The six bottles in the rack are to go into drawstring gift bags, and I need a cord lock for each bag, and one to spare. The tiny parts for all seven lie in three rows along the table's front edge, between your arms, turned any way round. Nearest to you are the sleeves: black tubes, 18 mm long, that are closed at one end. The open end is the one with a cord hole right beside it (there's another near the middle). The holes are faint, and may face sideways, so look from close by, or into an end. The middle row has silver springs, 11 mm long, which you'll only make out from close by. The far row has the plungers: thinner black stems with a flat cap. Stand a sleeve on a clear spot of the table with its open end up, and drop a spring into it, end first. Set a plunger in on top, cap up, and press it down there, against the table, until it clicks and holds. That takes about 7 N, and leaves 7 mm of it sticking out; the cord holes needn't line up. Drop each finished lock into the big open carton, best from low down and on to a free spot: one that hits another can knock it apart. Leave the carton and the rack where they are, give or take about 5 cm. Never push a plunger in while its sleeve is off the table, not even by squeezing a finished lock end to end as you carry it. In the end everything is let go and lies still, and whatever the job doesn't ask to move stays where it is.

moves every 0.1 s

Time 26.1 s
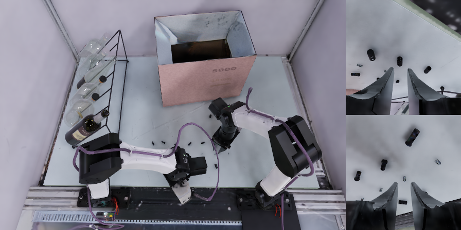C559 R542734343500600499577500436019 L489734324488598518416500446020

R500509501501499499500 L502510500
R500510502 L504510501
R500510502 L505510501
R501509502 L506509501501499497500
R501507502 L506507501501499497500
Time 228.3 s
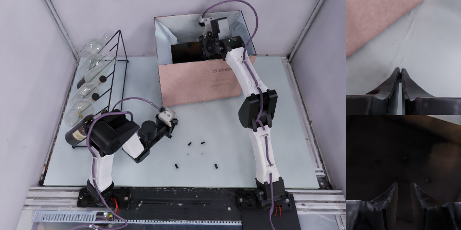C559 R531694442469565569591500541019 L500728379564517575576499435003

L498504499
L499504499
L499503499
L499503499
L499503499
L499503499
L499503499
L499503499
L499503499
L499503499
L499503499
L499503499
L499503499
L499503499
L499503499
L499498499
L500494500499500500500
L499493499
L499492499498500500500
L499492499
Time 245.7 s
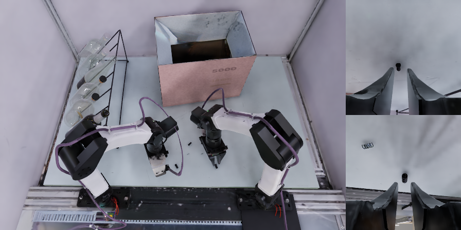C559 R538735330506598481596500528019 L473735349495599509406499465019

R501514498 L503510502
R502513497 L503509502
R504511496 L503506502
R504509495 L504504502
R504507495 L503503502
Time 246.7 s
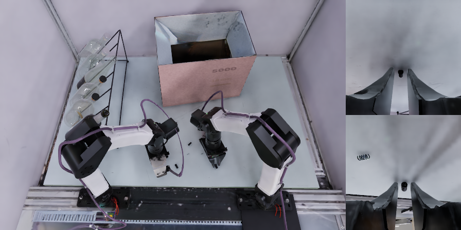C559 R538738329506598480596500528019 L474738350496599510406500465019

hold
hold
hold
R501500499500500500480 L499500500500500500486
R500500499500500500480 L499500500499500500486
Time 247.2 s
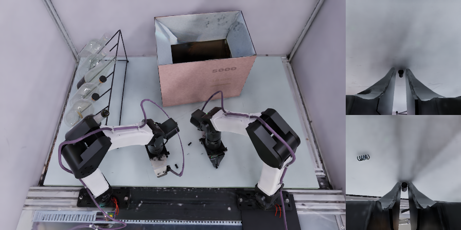C559 R538738329506598480596500528009 L474738350496599511407500464011

R500500500500500500489 L500500500500500500491
R500500500500500501493
R500500500500500501493
R500500500500500501493
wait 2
R499495500 L500493500498497499500
R499490500 L500485500496494498500
R498485503505500502493 L502481501493487497500
R497479507509500504493 L505477503491481494500
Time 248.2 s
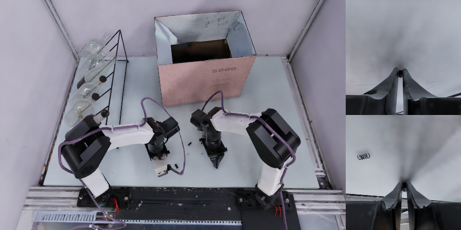C559 R538738329505598481596500528008 L474735350496600508408500460007

R497476510514499505493 L506479504489476492500
R498477512516499505493 L504485502487473493500
R500482514516499504493 L505488499485473492500
R500485518517499503493 L507488499486473491500
R500487522518499503493 L508487500487472489500
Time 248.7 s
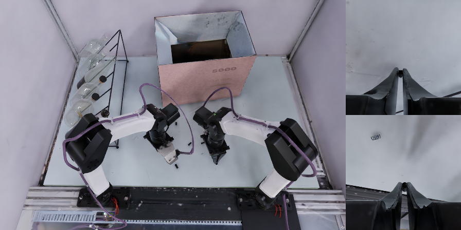C559 R537731331498600495595503529008 L476731353504600497424501434007

R499486525519499504493 L510486502488472488500
R498486527520499504493 L512486503489472487500
R497486529520498504493 L514486505490472486500
R497486531521498504493 L515486506491473485500
R497486533521498505493 L516486508492473483500
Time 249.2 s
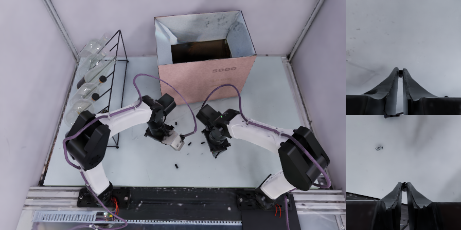C559 R537728337493599513595503530008 L478728354517598491449501414007

R498486535521498505493 L518486510493473482500
R498485537522498505493 L521485513495472480500
R498485540522498505493 L523483515498472479500
R498485541522498505493 L523481516499473479500
R498484542523498506493 L522480515501473478500
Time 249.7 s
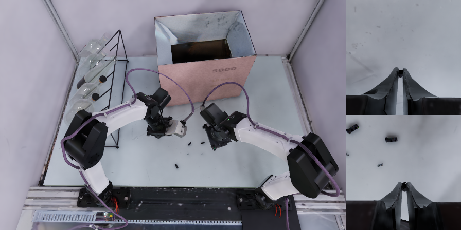C559 R536726345486594530594504533008 L482727357534594493479500402007

R497483543523498506493 L520479515501473478500
R497482543524498506493 L519479515502473477500
R496480545524499507493 L520478517503473477500
R496480545525499507493 L520478517504473477500
R496479545525499507493 L520476518505473477500
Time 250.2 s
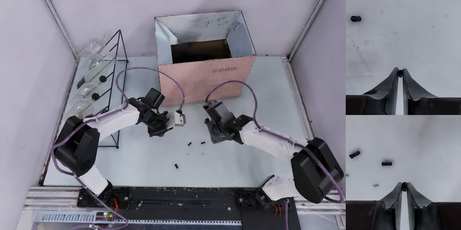C559 R536725355479586546593504536008 L485726359549587507512501401007

R496478545525499507493 L520475519507474477500
R495477546525499507493 L519475520508474477500
R495476546526499507493 L517475521509473477500
R495475545526499508493 L516475522511473478500
R495474544526499508493 L515474523512473479500
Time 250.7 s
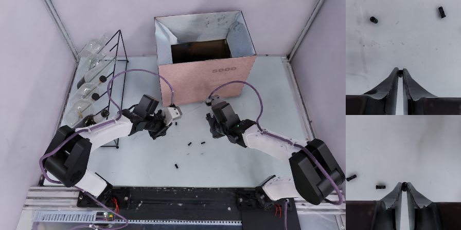C559 R536724364473574561593503538008 L487725360558577527542499409007

R495473544527499508493 L515472524514473479500
R494472543527499509493 L515472524515473479500
R494473542527499509493 L513472524516473479500
R494474540526498509493 L512471525517472480500
R494475539526498509493 L510470526518472480500
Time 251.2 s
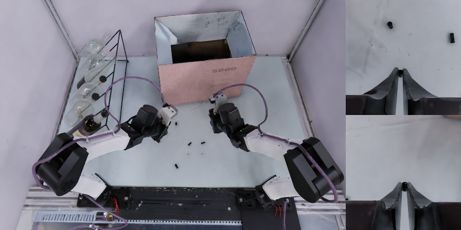C559 R536723374468558575592502538008 L489725362556565550567499426007

R493474536526498509493 L510468526519472480500
R493473535526498510493 L508468526520472480500
R494472533526498510493 L506468527521471481500
R495472532527498510493 L505468527522471481500
R496476527525498509493 L504472526521470482500
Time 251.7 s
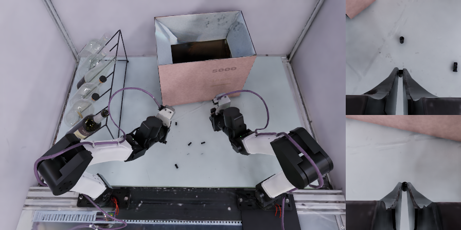C559 R536725380462542582591503540008 L491723366545549574585500448007

R497479524523498508493 L501476524521470483500
R497480520521499507493 L499478523520470485500
R498479519519499506493 L497479522521469486500
R498478517518500505493 L495481519519471488500
R498477516516500505493 L494482516518474490500
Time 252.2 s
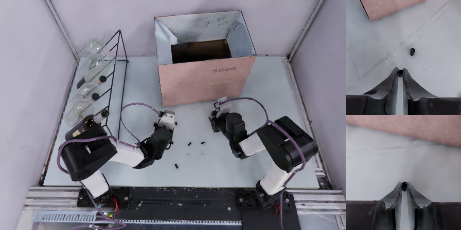C559 R536728382459532586591503542008 L490726369524534591597503474007

R499478514514500504493 L494481514516477491500
R500481513513500503493 L496480513515480491500
R500483512512500503493 L499480512513482491500
R501487511510501502493 L502479511512486492500
R501489510509501501493 L505479511511488492500
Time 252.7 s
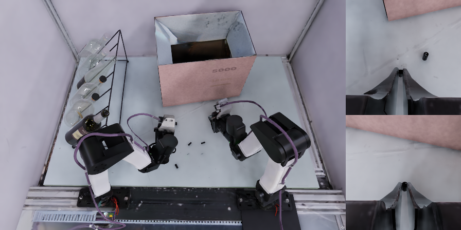C559 R536729383458528586590502543008 L488728370507526596599506491007

R501486510509501501493 L505479509509491492500
R501484510509501501493 L506480509507494492500
R501483510508501501493 L506480508506496492500
R501483511508501502493 L508480508506497492500
R501483511508501501493 L508481508506497492500
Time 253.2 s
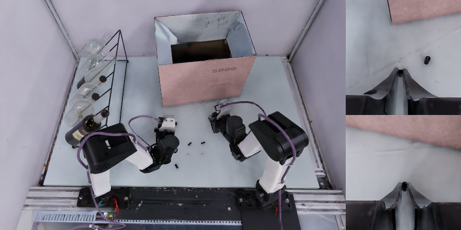C559 R536729383458527587590502543008 L487727371503523597600506496007

R501483510508501501493 L507483507505497492500
R500485509507501501493 L504489504503498495500
R500488508506501501493 L501495501
R500491506504501501493 L500498500
R500495505
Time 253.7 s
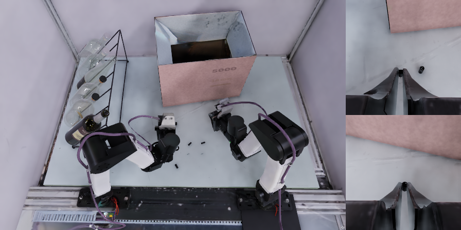C559 R536726384458521588590500543008 L489723372501518598600500499007

R499497504
R499498503
R499499502
hold
hold
hold
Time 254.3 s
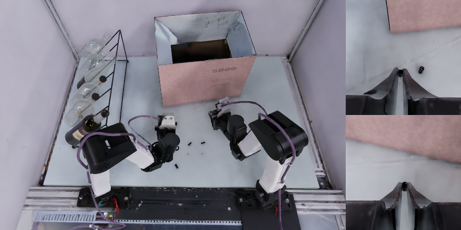C559 R536725385458520589590500543008 L489723372501518598600499499007

hold
hold
hold
R501511500498500499493 L509500504500501501494
R502519500497500499493 L515498507500501501494
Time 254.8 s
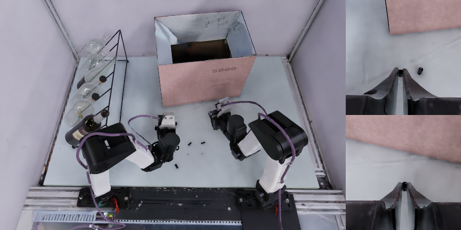C559 R536725386458520588590500543008 L489722373501518598600499499007

R502521500497501499493 L517498508499501501494
R501516500 L515506507498501503494
R499505502 L511514505497502505494
R500500503503500502493 L510518504497502506494
R500499503503500502493 L509518503497502505494
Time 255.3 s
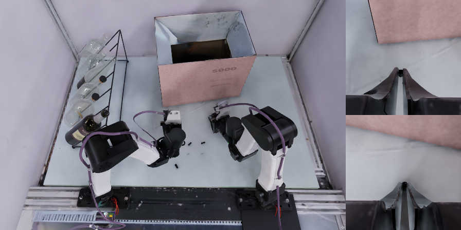C559 R537733385459525588591500543008 L496719376502516599600495499007

R500502501 L509515503497502505494
L506514502497502505494
L505517501497502505494
L503521500497502505494
R500502499 L502523500497502505494
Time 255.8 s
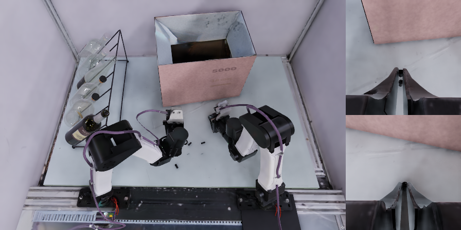C559 R536733386459522588591500542008 L498720377502517599600496499007

R500502499 L502519500497502504494
L502513500498501503494
R501501499 L502510500
R501501499 L502510500
R500501499 L501511500
